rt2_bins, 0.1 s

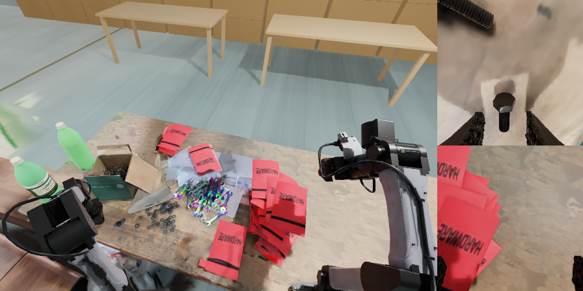R 274 -347 323, 50 2 -87, 1 -100 -1, 94. L 302 524 16, 17 7 -98, 91 38 18, 33. Camera -123 46 867, 70 -3 -71, -5 -100 0

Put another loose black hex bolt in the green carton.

0 128 128 128 128 128 128 0 128 128 126 127 129 128 206
